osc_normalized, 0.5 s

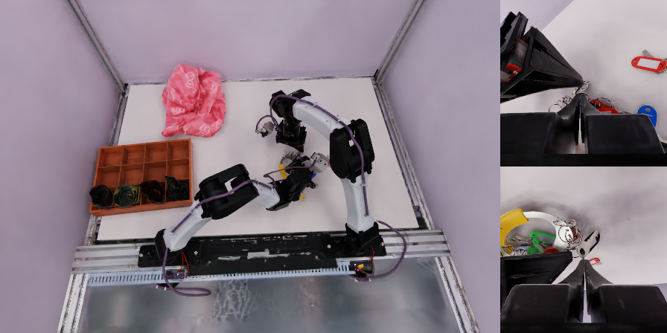R 353 -161 59, -4 -9 -99, 94 -34 -1, 3. L 325 -157 51, 90 -40 -15, -42 -77 -47, 2. Camera -177 47 947, 47 -2 -89, -5 -100 0

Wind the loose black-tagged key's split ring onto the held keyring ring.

[0.001, 0.001, 0.001, 0.000, 0.000, 0.000, 1.00, 0.000, -0.003, 0.001, -0.001, 0.000, 0.005, 1.00]
